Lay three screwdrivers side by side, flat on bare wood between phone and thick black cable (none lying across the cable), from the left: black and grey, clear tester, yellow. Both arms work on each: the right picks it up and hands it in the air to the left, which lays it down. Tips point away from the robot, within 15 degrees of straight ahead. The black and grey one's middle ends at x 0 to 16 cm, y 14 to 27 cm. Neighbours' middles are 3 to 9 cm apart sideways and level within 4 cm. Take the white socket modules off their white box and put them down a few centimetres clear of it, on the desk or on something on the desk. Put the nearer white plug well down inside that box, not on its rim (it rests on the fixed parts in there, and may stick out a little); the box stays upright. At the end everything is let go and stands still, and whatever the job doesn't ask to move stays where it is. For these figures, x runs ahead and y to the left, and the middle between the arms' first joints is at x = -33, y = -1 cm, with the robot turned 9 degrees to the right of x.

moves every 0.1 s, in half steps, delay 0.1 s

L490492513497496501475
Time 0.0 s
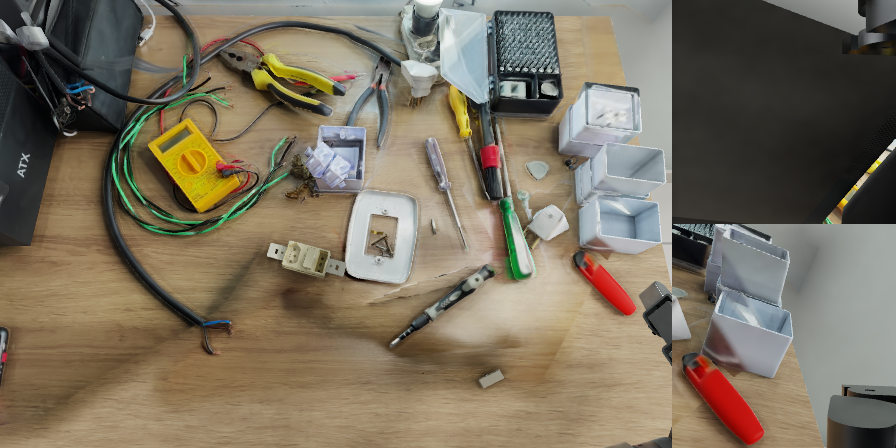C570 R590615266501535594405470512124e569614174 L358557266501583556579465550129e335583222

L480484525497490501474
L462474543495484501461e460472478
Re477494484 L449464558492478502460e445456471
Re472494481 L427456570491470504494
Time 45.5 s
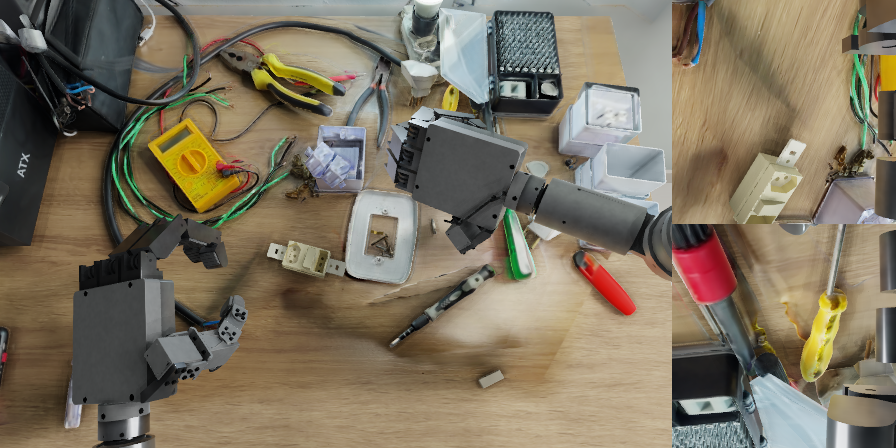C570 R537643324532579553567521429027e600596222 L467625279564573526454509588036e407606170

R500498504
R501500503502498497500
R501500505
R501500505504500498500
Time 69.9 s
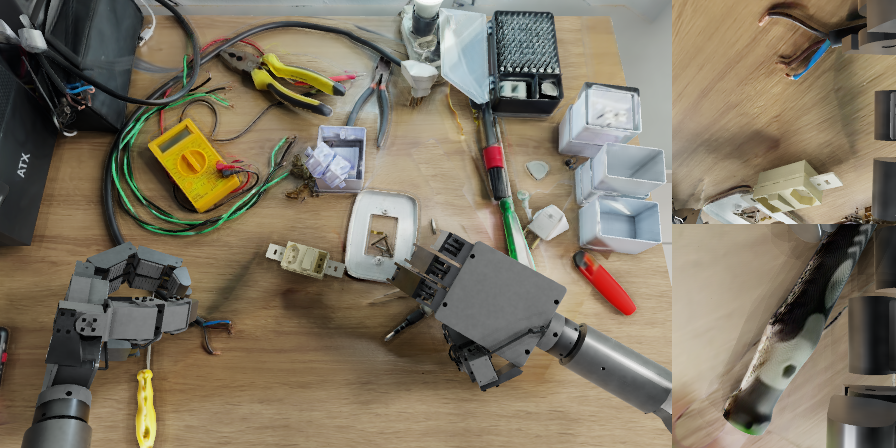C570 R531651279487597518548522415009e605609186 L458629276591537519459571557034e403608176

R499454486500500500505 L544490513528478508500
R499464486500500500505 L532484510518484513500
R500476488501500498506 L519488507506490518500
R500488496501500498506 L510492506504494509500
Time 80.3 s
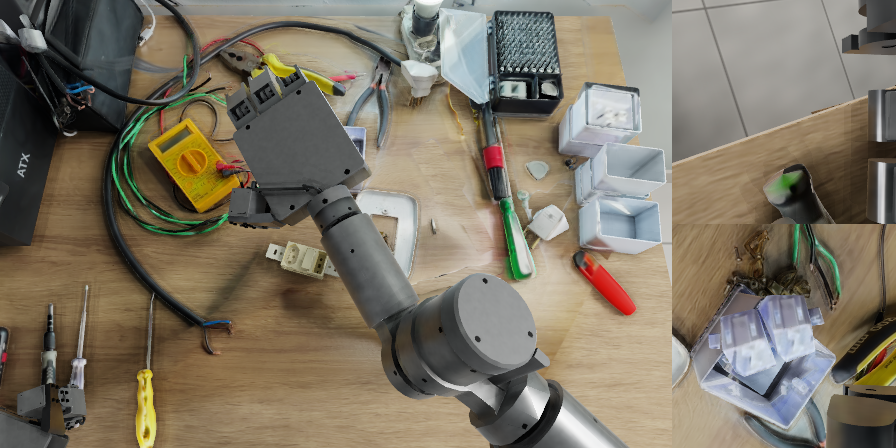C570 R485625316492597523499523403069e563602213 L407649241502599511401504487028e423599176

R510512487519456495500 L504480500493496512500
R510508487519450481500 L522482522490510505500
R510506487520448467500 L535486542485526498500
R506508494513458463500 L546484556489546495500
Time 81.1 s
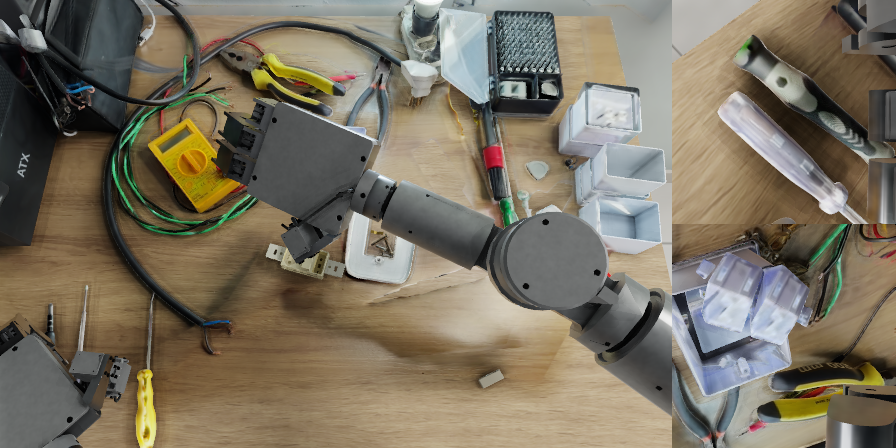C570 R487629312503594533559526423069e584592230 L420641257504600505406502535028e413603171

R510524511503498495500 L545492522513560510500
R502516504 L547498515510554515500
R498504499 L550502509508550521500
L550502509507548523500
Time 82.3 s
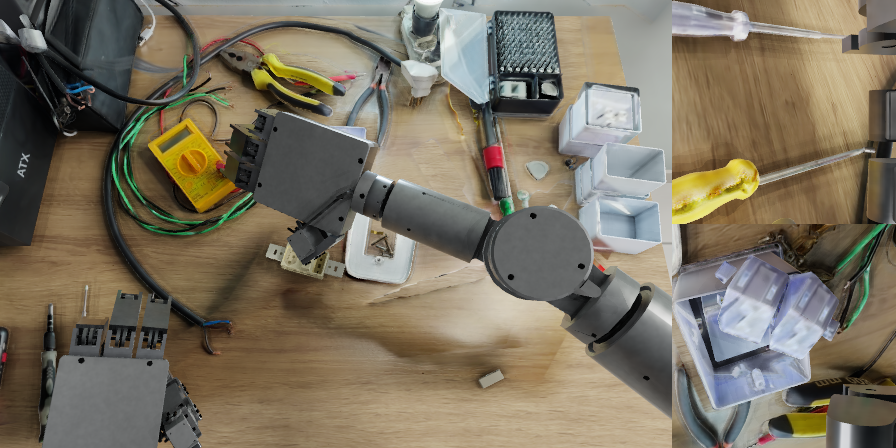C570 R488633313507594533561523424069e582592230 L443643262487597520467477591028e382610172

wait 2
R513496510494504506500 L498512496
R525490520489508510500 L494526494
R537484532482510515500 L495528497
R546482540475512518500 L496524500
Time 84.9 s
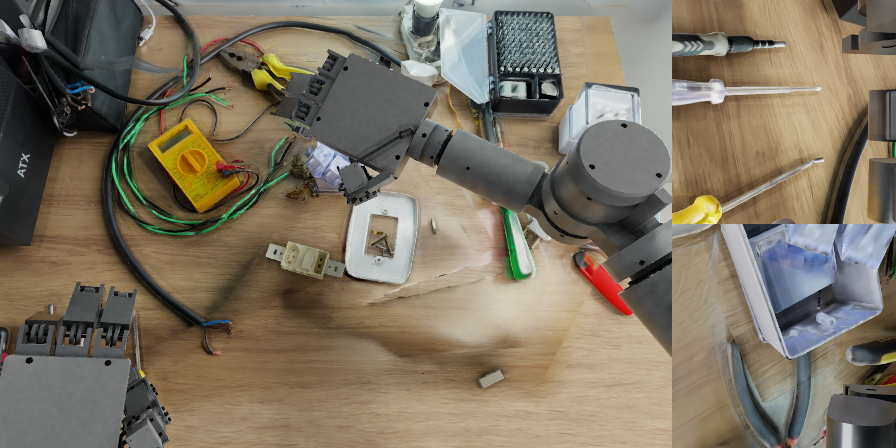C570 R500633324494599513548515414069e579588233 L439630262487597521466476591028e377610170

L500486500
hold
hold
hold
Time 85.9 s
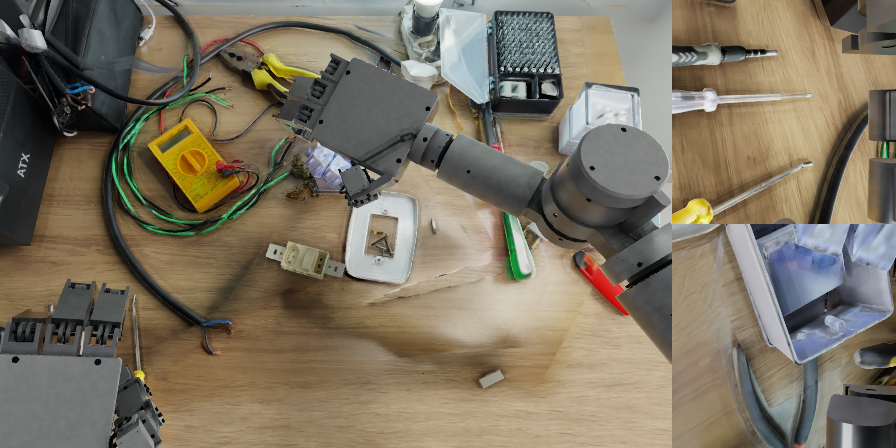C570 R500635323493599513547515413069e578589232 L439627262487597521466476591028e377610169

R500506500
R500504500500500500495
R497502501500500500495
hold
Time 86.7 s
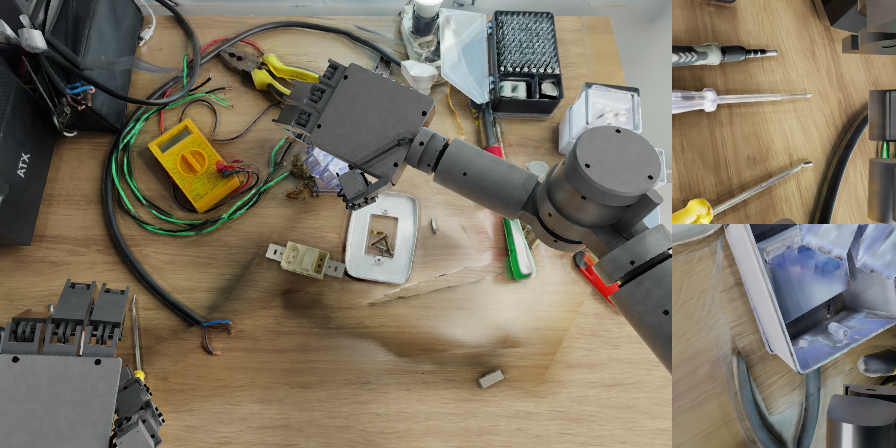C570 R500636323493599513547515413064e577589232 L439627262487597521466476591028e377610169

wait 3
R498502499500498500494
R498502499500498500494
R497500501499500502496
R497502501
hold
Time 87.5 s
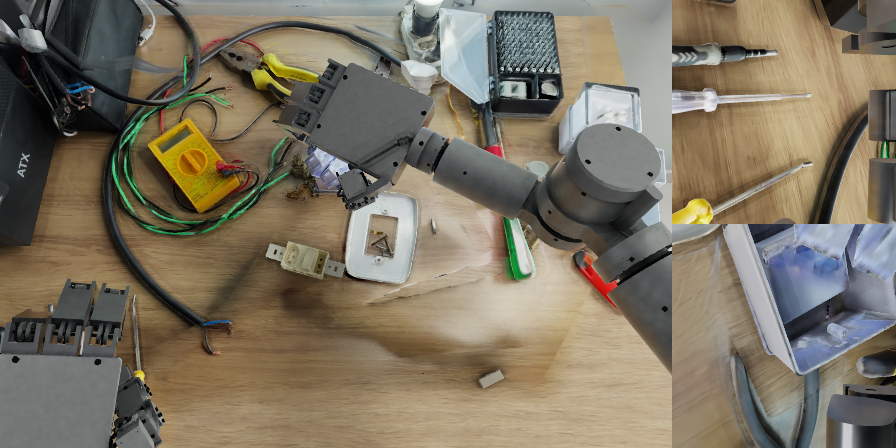C570 R500636323493599513548515413054e576588232 L439627262487597521466476591028e377610169

hold
hold
hold
hold
hold
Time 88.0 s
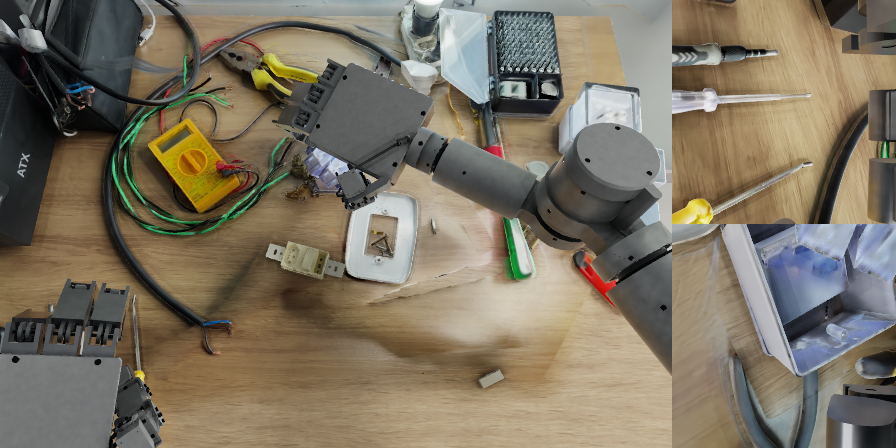C570 R499636323492599513548515413053e576588232 L439627262487597521466476591028e377610169

R498500499501500498495
R498500499501500498495
R500500500501500498505
R500500500
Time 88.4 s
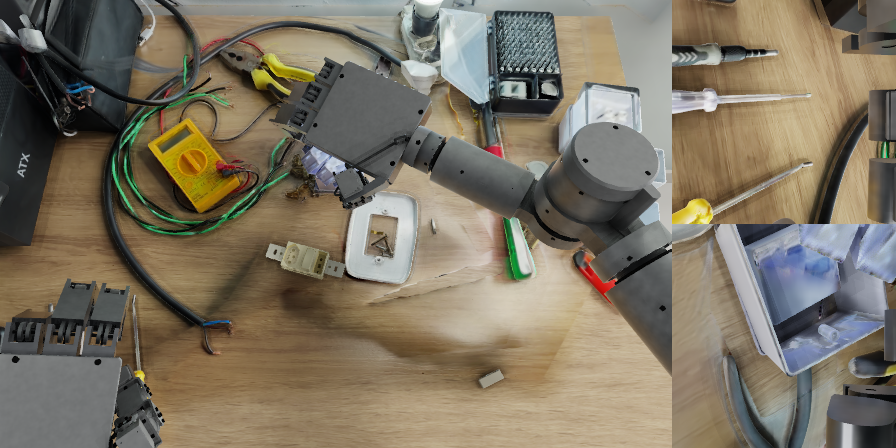C570 R499636323493599513548515414048e576588232 L439627262487597521466476591028e377610169

R500498500
R500492500
R500492500
R500492500
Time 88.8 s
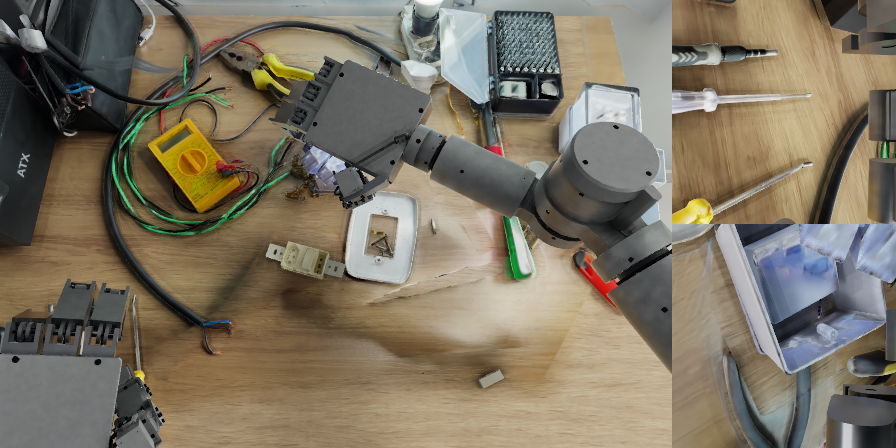C570 R499635323493599513548515414048e576588232 L439627262487597521466476591028e377610169

R500496500
hold
hold
hold
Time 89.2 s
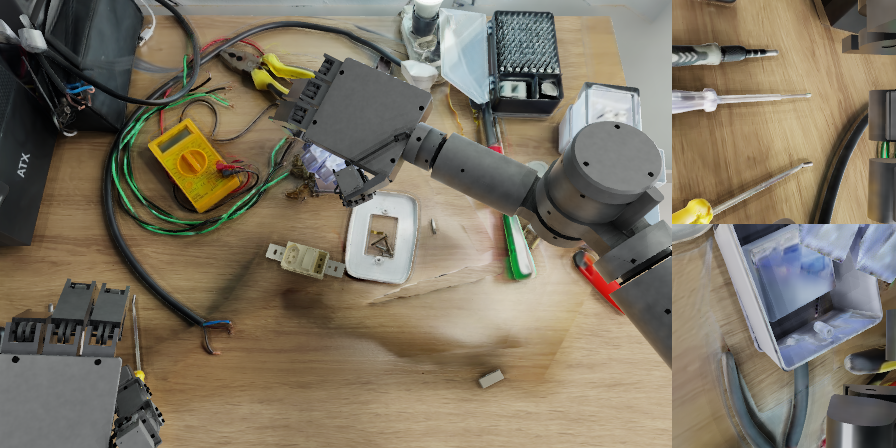C570 R499634323493599513548515414048e578588232 L439627262487597521466476591028e377610169

R511486502498504499500
R524472503498510499500
R551484505502514497500
R569494506502516497500
R580504504501518498500
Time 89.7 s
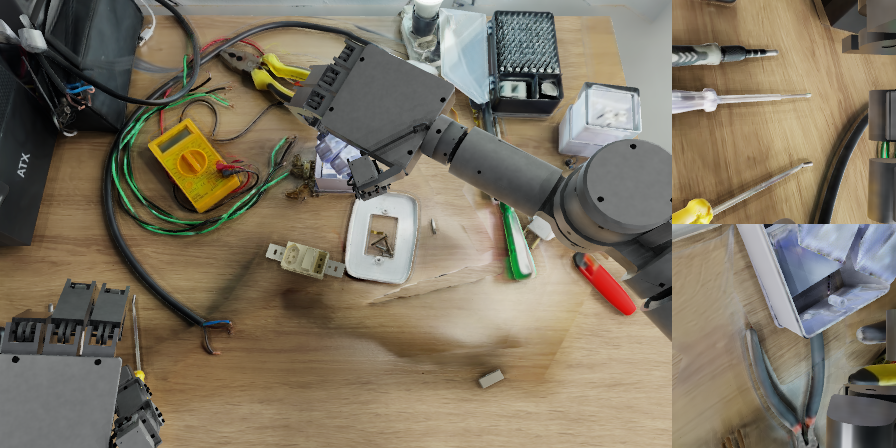C570 R506630324494599512541514410048e588590231 L439627262487597521466476591028e377610169

R586506505501520498500
R584510504499520497500
R581516505499518497500
R559536503500514500500e506532464
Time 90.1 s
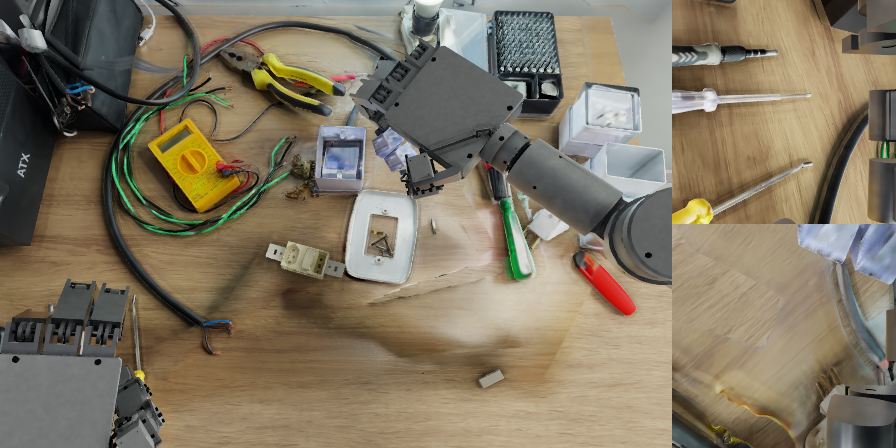C570 R524632325498599513528513405048e602590228 L439627262487597521466476591028e377610169

R539554500500512500500
R521560496497508501500
R511558497e418548457
R500542496e432528473
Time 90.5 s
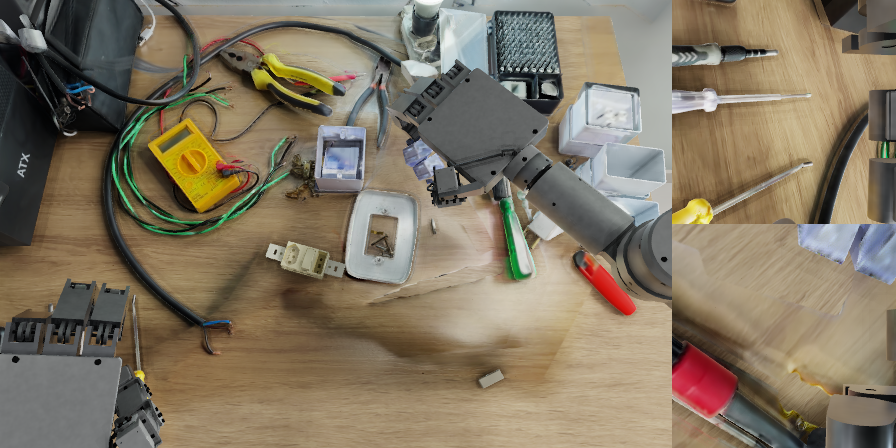C570 R533643326500599513520513403048e598598220 L439627262487597521466476591028e377610169

R493524496
R497512498
R497502498
R500496500500502500515
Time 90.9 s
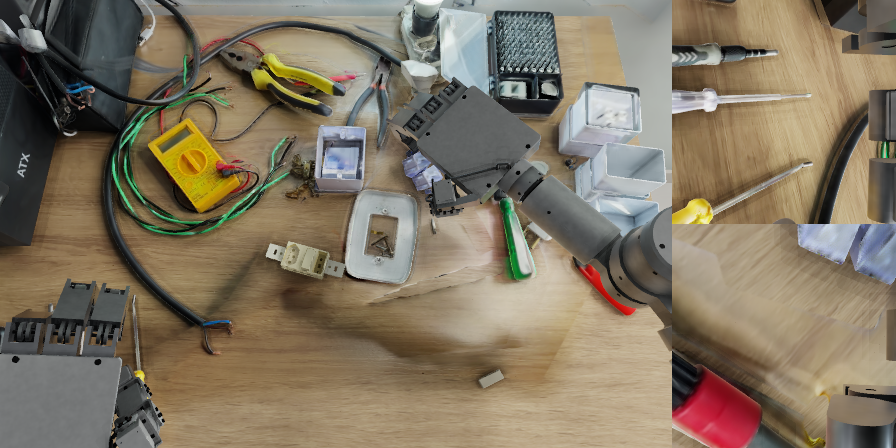C570 R533649325499599512520512403048e589601217 L439627262487597521466476591028e377610169

R503492499500502500515
R504494498500500500516
R507494497500500500513
R504496498500500500506
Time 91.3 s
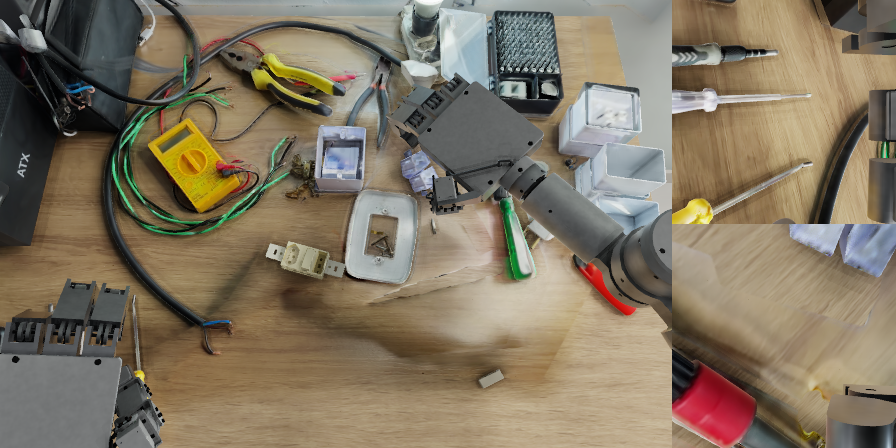C570 R533646325498599512519512403065e590601217 L439627262487597521466476591028e377610169

hold
hold
hold
R498482499
R498464499503500499500
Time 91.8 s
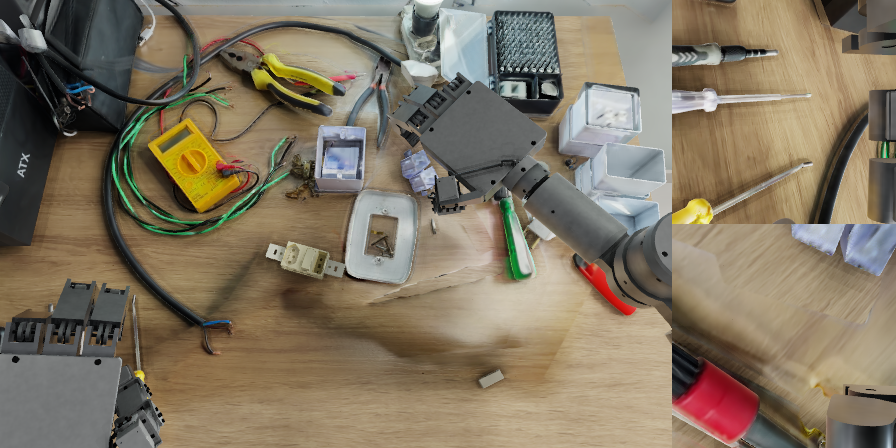C570 R533646325498599512519512403068e593600217 L439627262487597521466476591028e377610169

R505452499504500498496
R509444496500498500500
R534464479502494504472
R551486458498492511475
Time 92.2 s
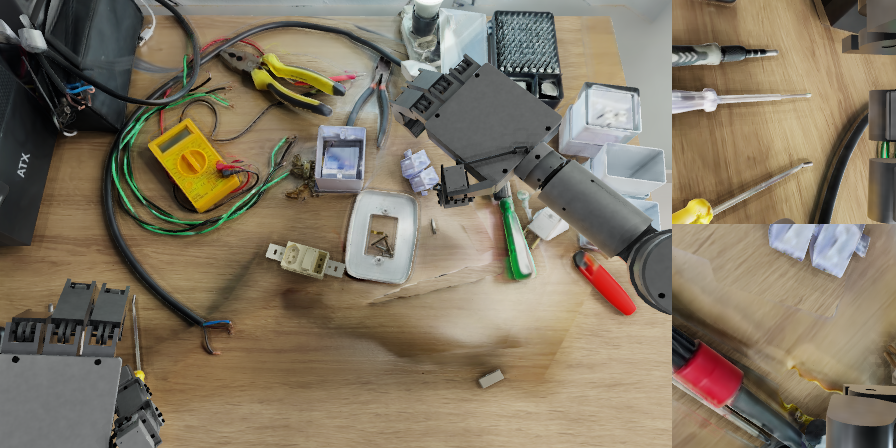C570 R535635324496599513520513403048e609593221 L439627262487597521466476591028e377610169

R563502426500480496505
R577500408509468482500
R579502412505468468500
R569498420500472461500
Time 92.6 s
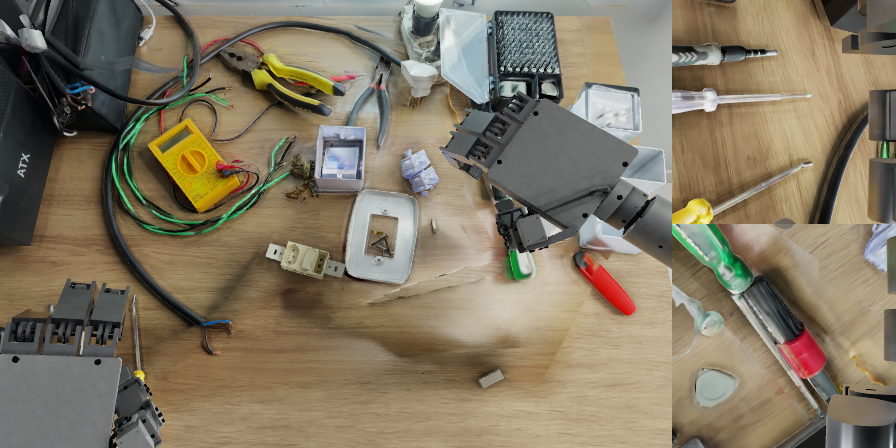C570 R549634308501599515538514408036e616598207 L439627262487597521466476591028e377610169

R556508445499480467500
R541516467497490477500
R524526487499496490500
R515534502
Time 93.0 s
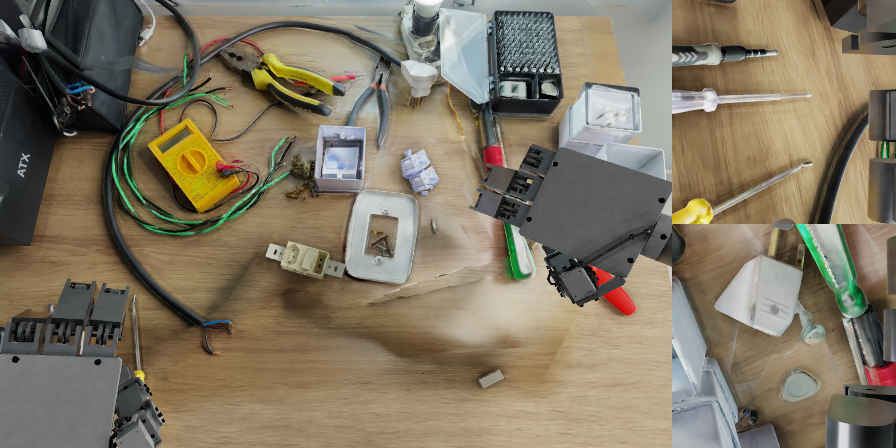C570 R560636298520597516551504414036e630590204 L439627262487597521466476591028e377610169

R503520499
R497504498
hold
hold
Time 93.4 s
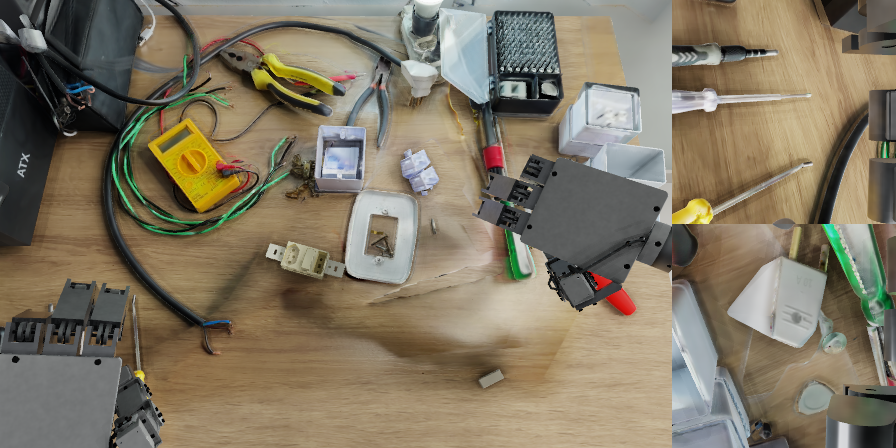C570 R561641297520597515551503414036e629591204 L439627262487597521466476591028e377610169

hold
R508496507503502490500
R515494514507506481500
R523494521510508471500
R519492519509506477500
R525486529516508470500
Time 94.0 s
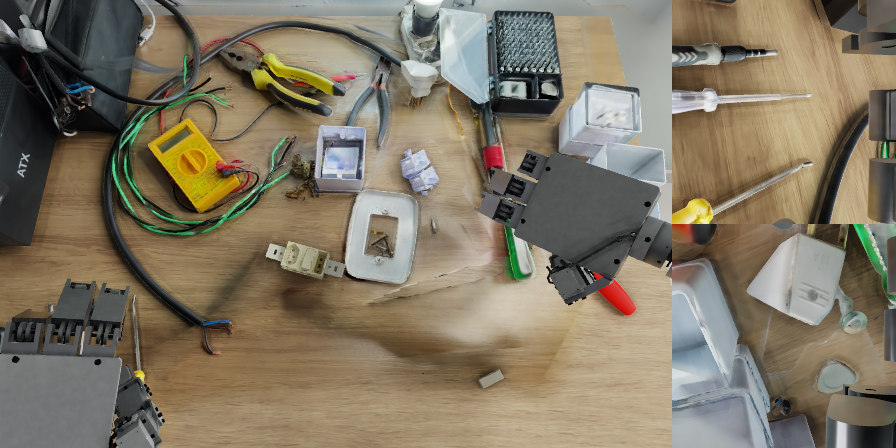C570 R564640300534593517547499412036e630589205 L439627262487597521466476591028e377610169

R529488529516514463500e433566483
R532488531518514459500
R523502523513510471500
R512518514509506482500
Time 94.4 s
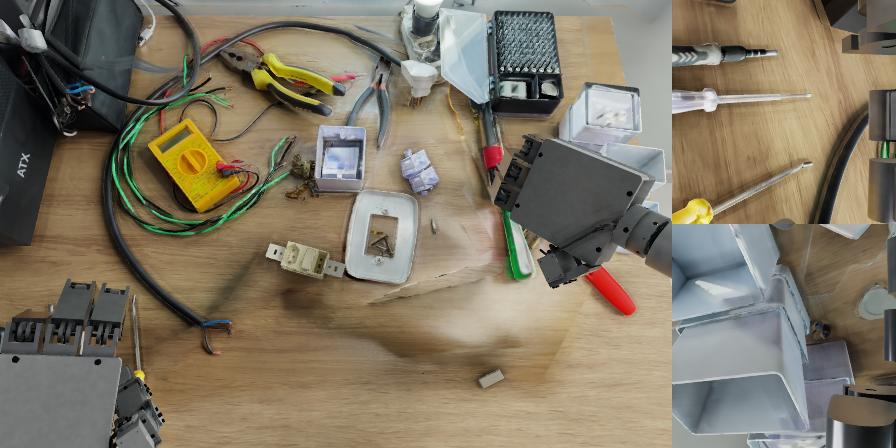C570 R570637306557578523539499408036e620598204 L439627262487597521466476591028e377610169

R505528508503504490500
R501532503
R498522499
R498514499
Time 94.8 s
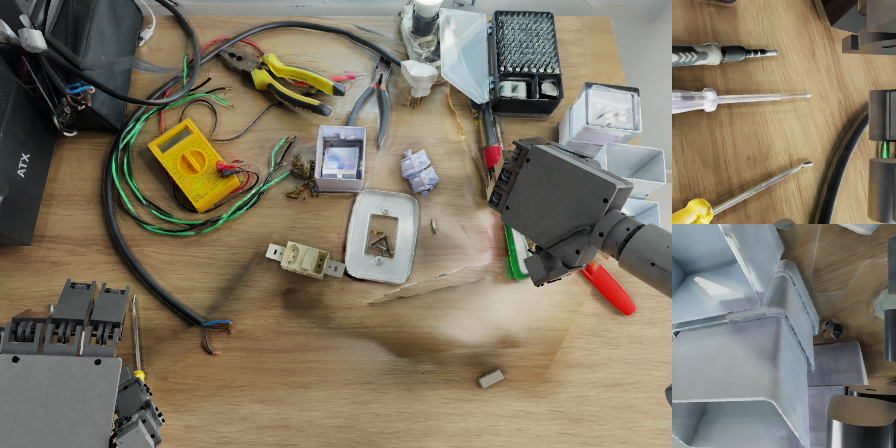C570 R571643307563574523536498407036e614601202 L439627262487597521466476591028e377610169

R500508500500500500494
R502504501500500500494
R501506503500500500496
R501506503500500500495
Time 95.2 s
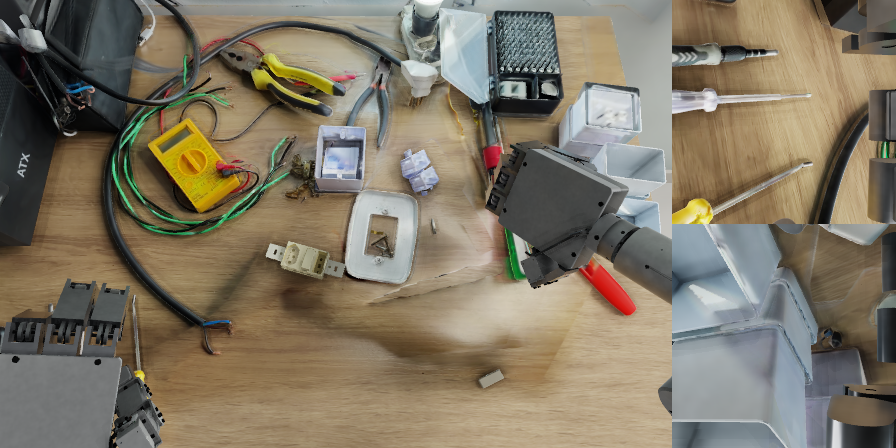C570 R571644307563574523536498407027e614602202 L439627262487597521466476591028e377610169

R503506502500500500491
R502506501499500502490
hold
R500502500500500500505
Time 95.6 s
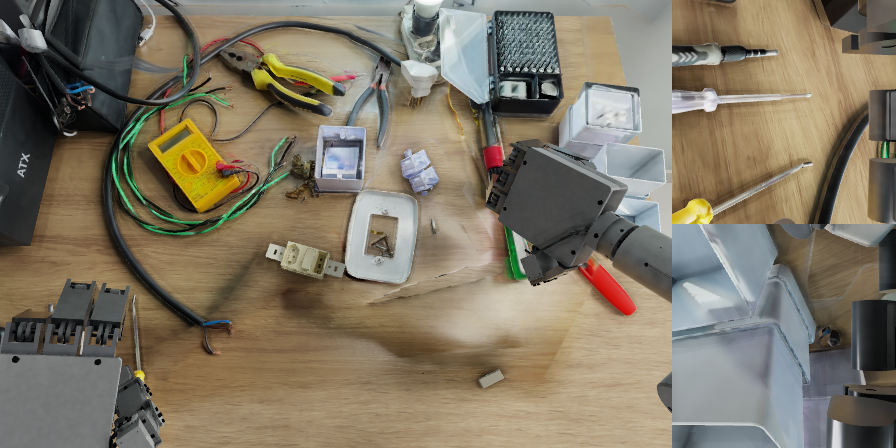C570 R571645308563574524537499407016e614602202 L439627262487597521466476591028e377610169

R500490500
R500478500
R493466500
R488456500
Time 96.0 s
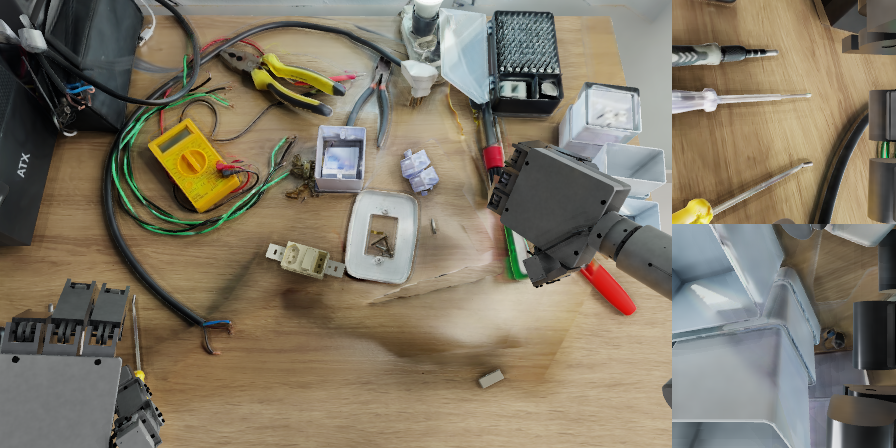C570 R571643307563574523536498407017e615601203 L439627262487597521466476591028e377610169

R489462503
R490472501
R495486501
hold
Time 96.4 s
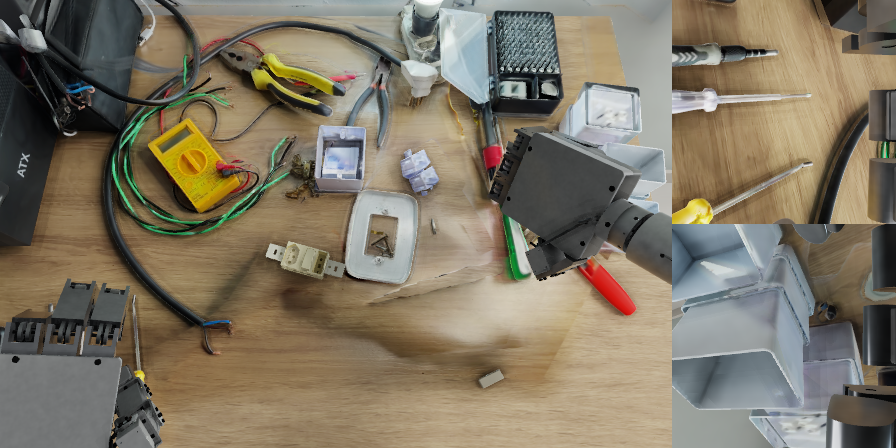C570 R569636308563574523536498407013e614601205 L439627262487597521466476591028e377610169

hold
hold
R498500496495496504520
R494498494489492510520
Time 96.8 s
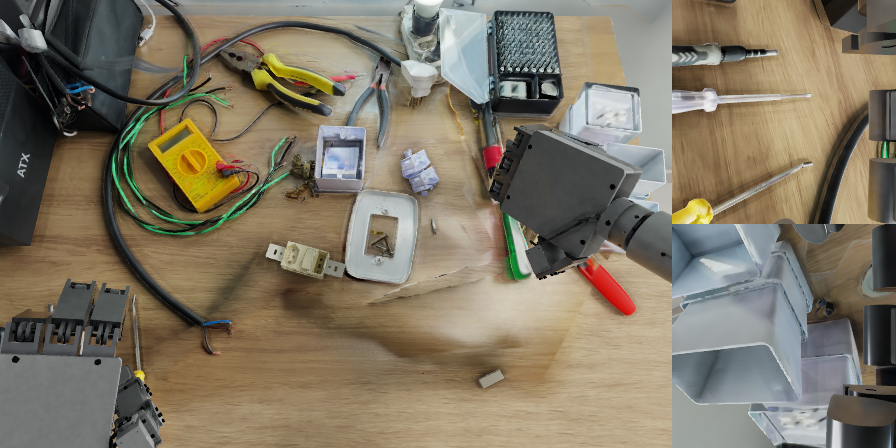C570 R569635308562575523537498407019e615600205 L439627262487597521466476591028e377610169

R491496488486488519512
R487494483482486526506
R487500478484488530500
R488504477488492532500
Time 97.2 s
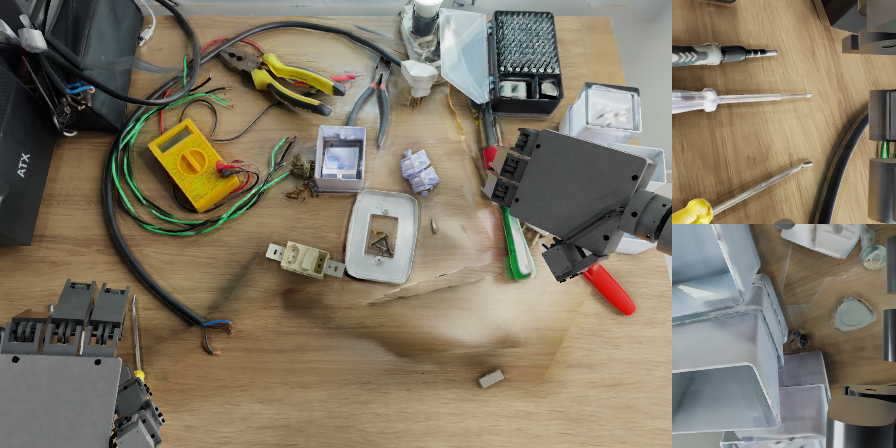C570 R566634305547586520546495411035e625591209 L439627262487597521466476591028e377610169

R491510473490494532500
R492516467493496531500
R493516470493500526500
R495516474495500520500
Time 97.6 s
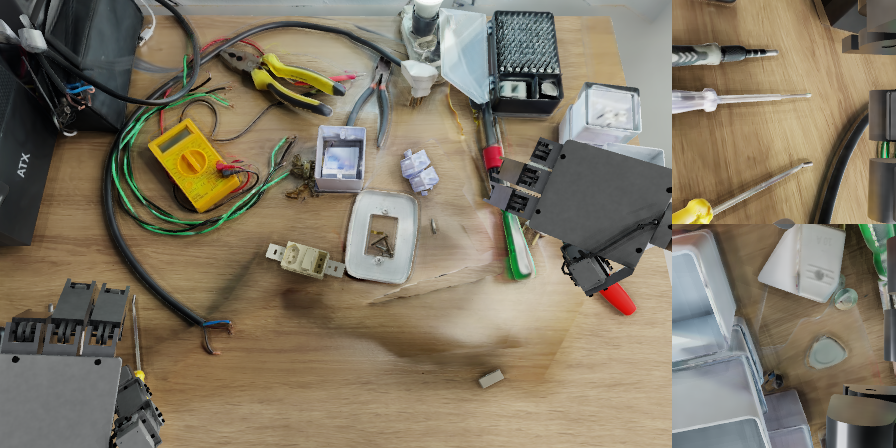C570 R565636300527595518551502414035e632586207 L439627262487597521466476591028e377610169

R497510486497498512500
R498502496
hold
hold
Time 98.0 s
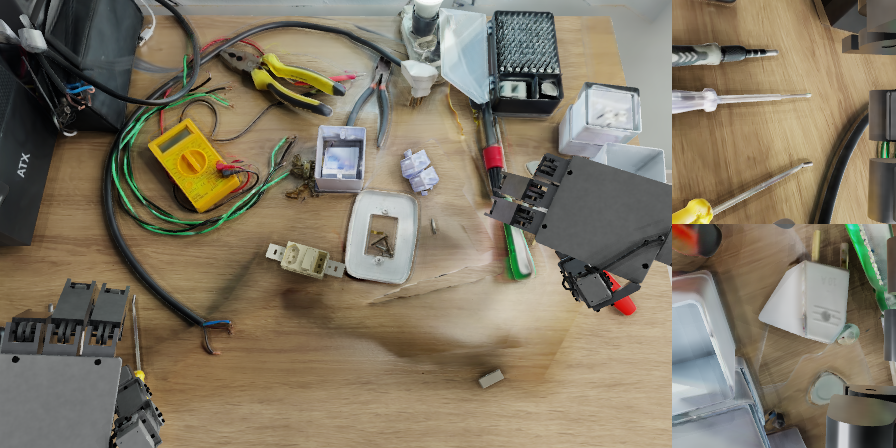C570 R564639297520597515552503414036e631589203 L439627262487597521466476591028e377610169

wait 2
R506500513500500493500
R512500523498500485500
R520500540498498476500
R528498554497498470500
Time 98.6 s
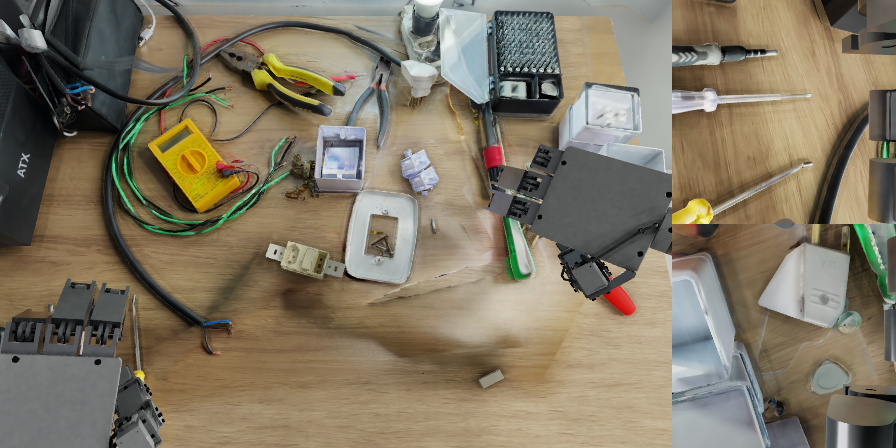C570 R565639300527595514552498415036e631586208 L439627262487597521466476591028e377610169

R523500547498498476500
R518506536501498479500
R507516519499500490500
R504520509
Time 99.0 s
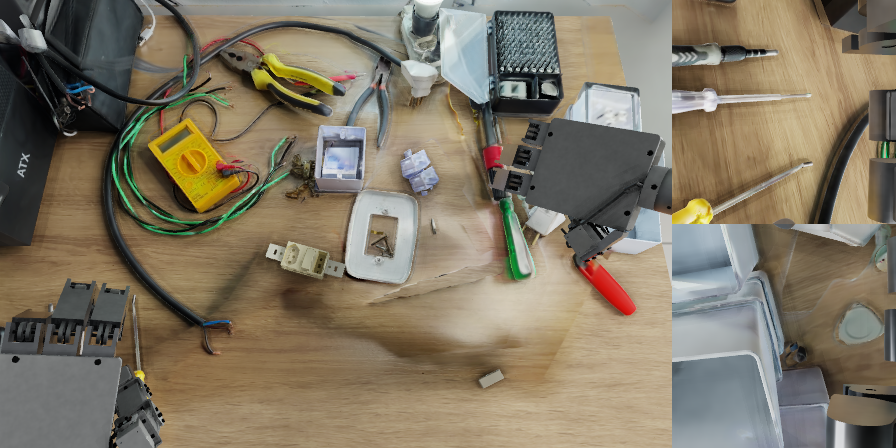C570 R570640309542590513551488415036e629580218 L439627262487597521466476591028e377610169

R501514503
hold
hold
hold
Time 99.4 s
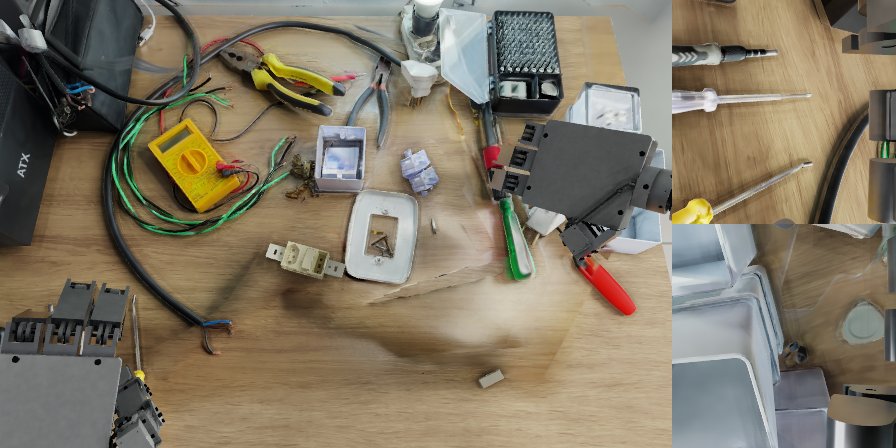C570 R570642310543589513551488415036e628581219 L439627262487597521466476591028e377610169

hold
R500504500
R498508499
R499510497
R501510498
R500508500
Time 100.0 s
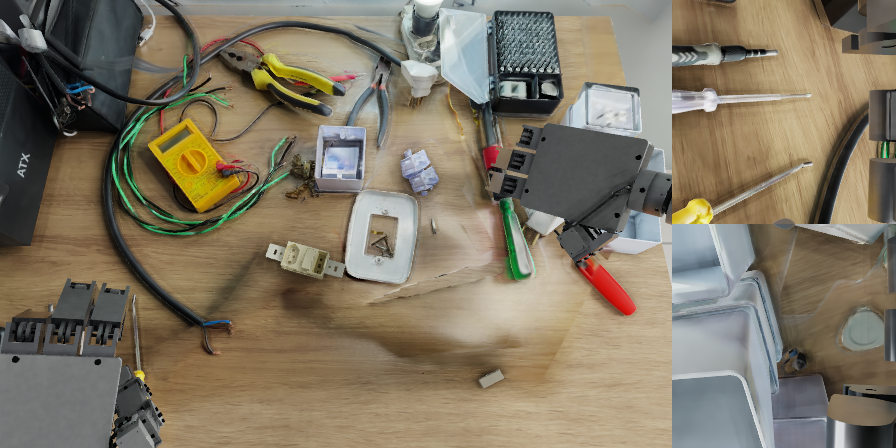C570 R570644310543589513551488415036e627582219 L439627262487597521466476591028e377610169

R498506499
R498506499
R500506500500498500500
R500506500
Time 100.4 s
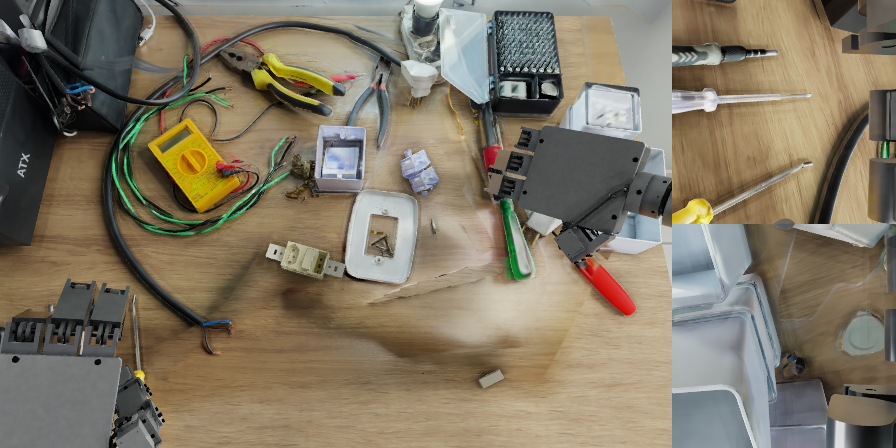C570 R570645310542590513552488415035e627582218 L439627262487597521466476591028e377610169

R501506498
R501506498
R501506498
R500506500
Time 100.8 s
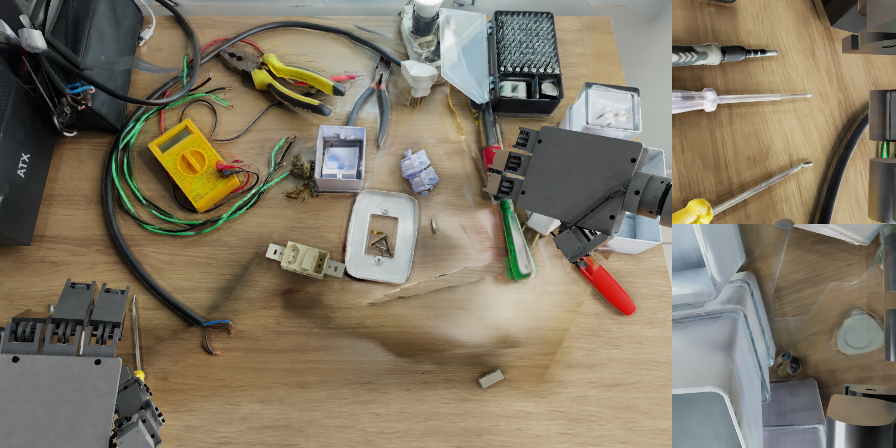C570 R570645310542590514552489415034e626583218 L439627262487597521466476591028e377610169

R500504500500500500496
R500506500
R502506501500500500494
R501506498500500500495
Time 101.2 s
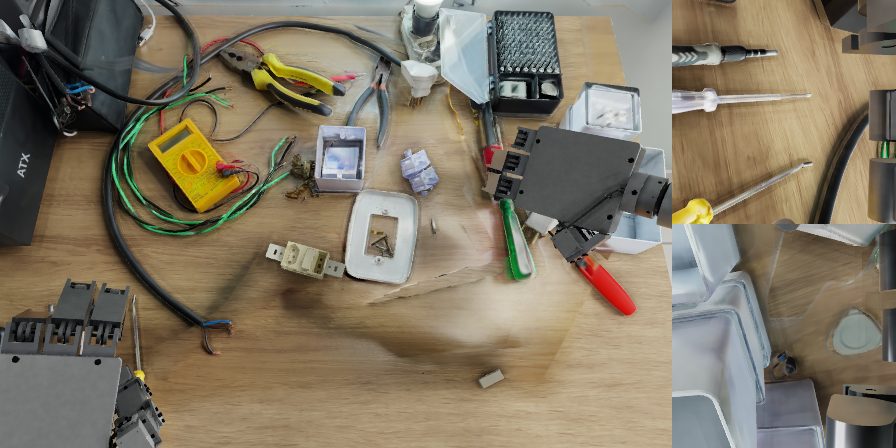C570 R569646311541590515552490415029e626583219 L439627262487597521466476591028e377610169

R501506498
R503506499498500499491
R503508499498500499491
R502512497
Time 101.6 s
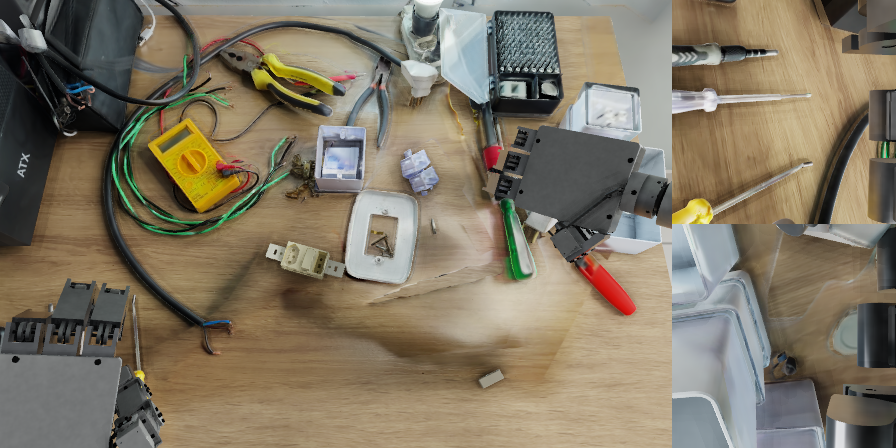C570 R569646311541590514552490415019e625584219 L439627262487597521466476591028e377610169

R501504498
R500508493
hold
R502504497
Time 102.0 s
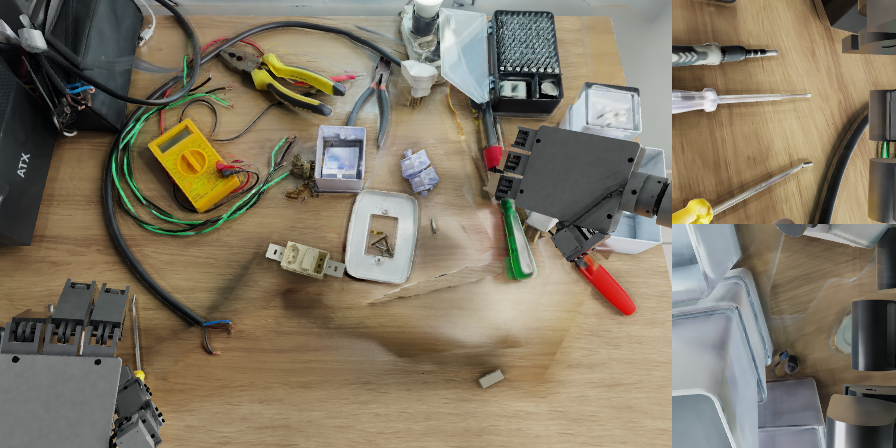C570 R570646311542590515552490415018e625583219 L439627262487597521466476591028e377610169

R502504497
hold
hold
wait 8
R501488498
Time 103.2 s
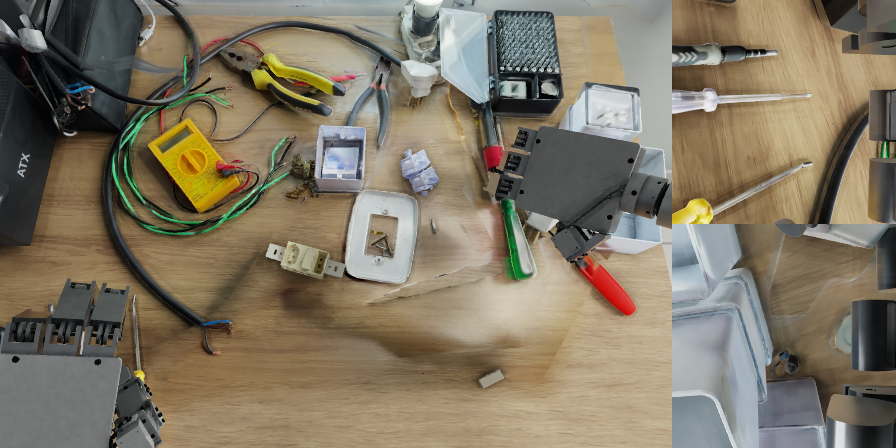C570 R570646311542590515552490415018e626583219 L439627262487597521466476591028e377610169

R499474497
R493456500
R489442503
R489448503
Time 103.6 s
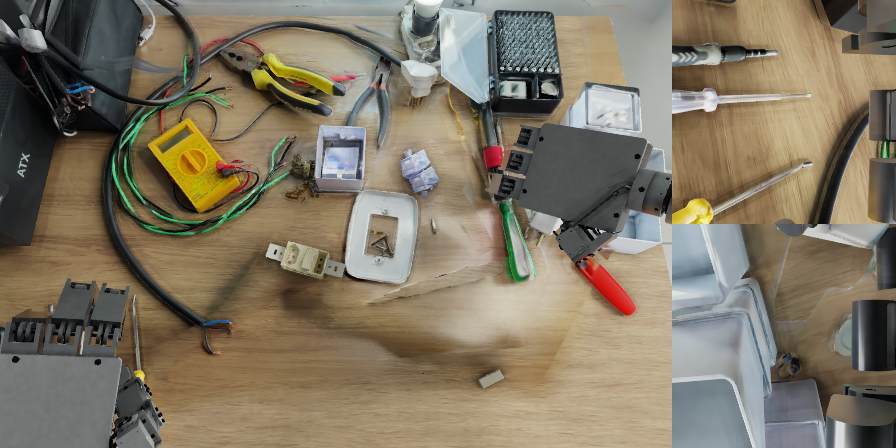C570 R569641309542590512552487415018e628581219 L439627262487597521466476591028e377610169

R490458501
R496478502
R501496503
hold
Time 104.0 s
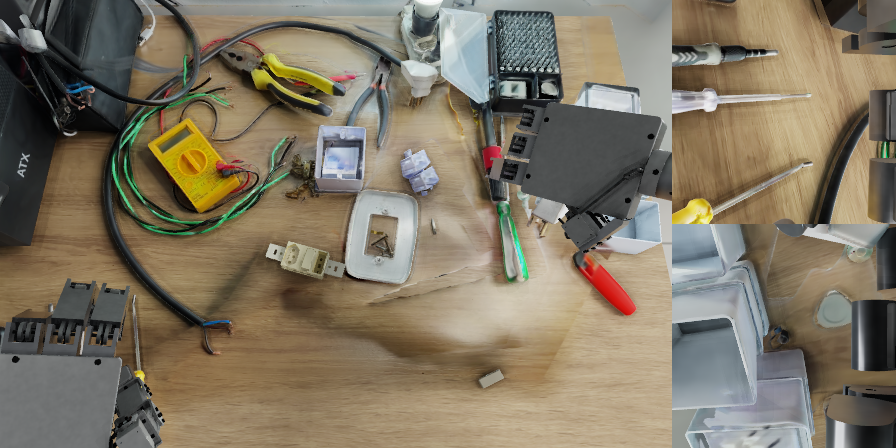C570 R567633309542590513552488416018e629578221 L439627262487597521466476591028e377610169

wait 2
R484498500500496500500
R465498500501492503500
R437498499499486506500
R412496498498482508500
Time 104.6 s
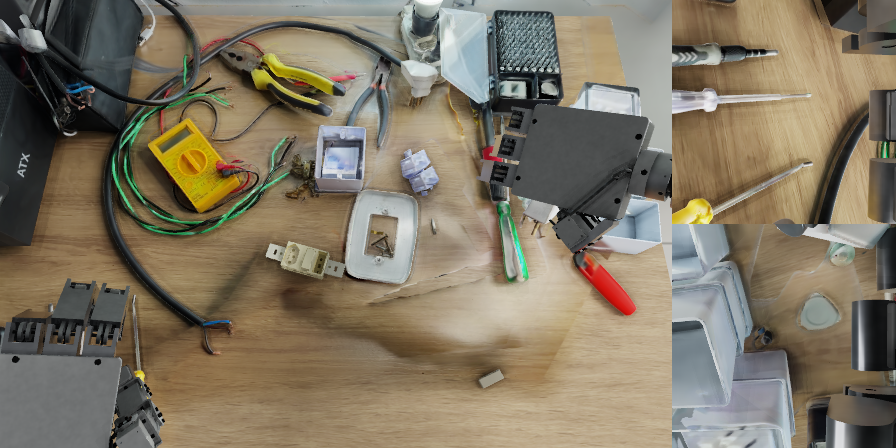C570 R562633310541590515556488418018e626578223 L439627262487597521466476591028e377610169

R385494496499478509500
R369490496501474510500
R365488495501472510500
R362488492501472510500
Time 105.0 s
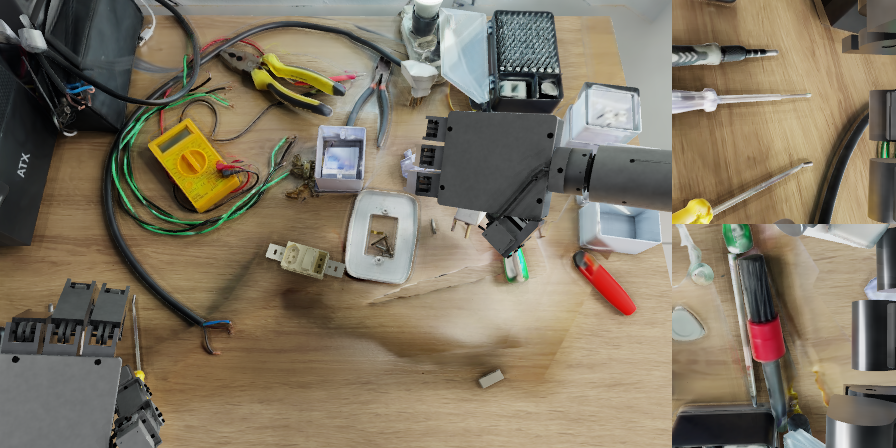C570 R537632309532592522570492429018e613581230 L439627262487597521466476591028e377610169

R363486487503472511500
R363484487504474512500e412492533
R380486486505478510500e423488526
R396486486505480508500
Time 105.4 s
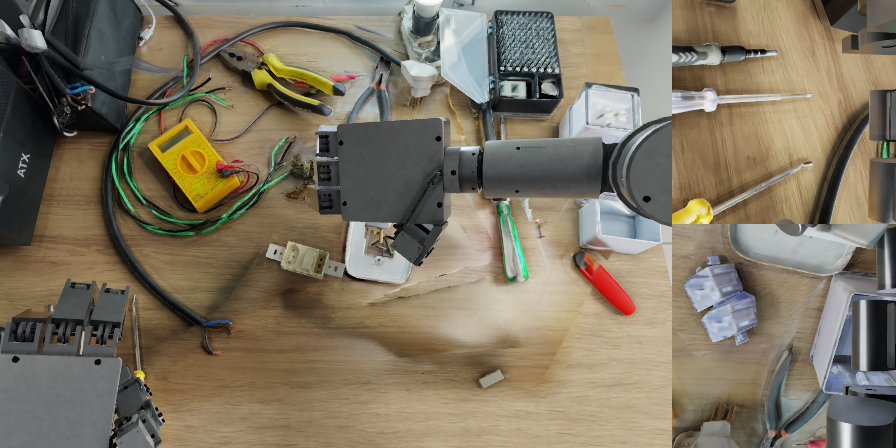C570 R508629307519593531584500445018e595581238 L439627262487597521466476591028e377610169

R424488491503486507500
R447490496501492505500
R477494512
R495494523
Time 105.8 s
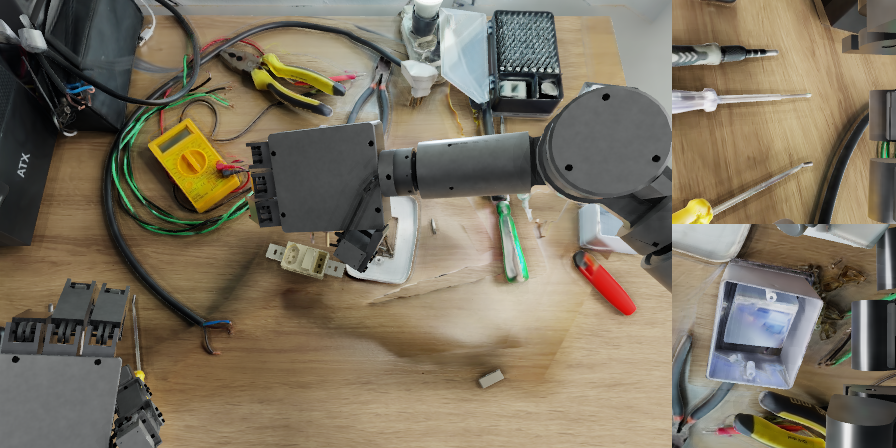C570 R494628306513593534588505453018e583579240 L439627262487597521466476591028e377610169

R499496513
hold
hold
hold
